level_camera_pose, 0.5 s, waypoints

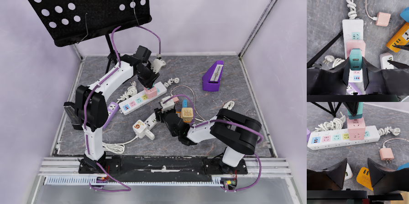R 17 767 394, -38 22 90, 92 -1 39, 56. L -41 711 514, 43 86 28, 54 0 -84, 26. Camera 850, -3 87 49, 100 3 0
R504692349462522590592499539056 L490678378543586528554500416026

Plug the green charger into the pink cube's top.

L490680378542587527554500416013
